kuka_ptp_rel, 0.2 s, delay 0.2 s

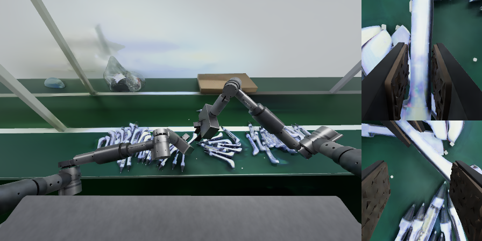R joints 144 -83 -111 -88 61 101 -32, 479 -89 159, 0 31 -95, 100 0 0, 41. L joints 49 105 -37 -94 -15 79 -39, 462 -30 87, 36 -36 -86, -71 -71 0, 15. Torso joints 199. Base. Camera 84 1 695, 69 0 -73, 0 -100 0

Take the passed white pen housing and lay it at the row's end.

R: PTP_REL {A1 -0.63, A2 0.72, A3 0.37, A4 -0.64, A5 0.39, A6 0.18, A7 -0.28}
L: PTP_REL {A1 0.33, A2 3.87, A3 0.83, A4 2.93, A5 5.10, A6 2.96, A7 -7.79}
L: GRIP(10.7)
